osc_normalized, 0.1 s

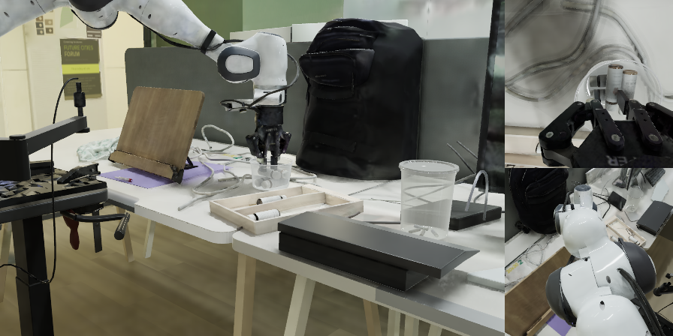R 562 -511 58, -1 1 -100, 99 -16 -1, 34. Camera -435 -1421 337, 70 68 -21, 70 -72 0

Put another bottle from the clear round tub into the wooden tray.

[-0.014, 0.006, 0.008, 0.004, 0.001, -0.030, 0.23]
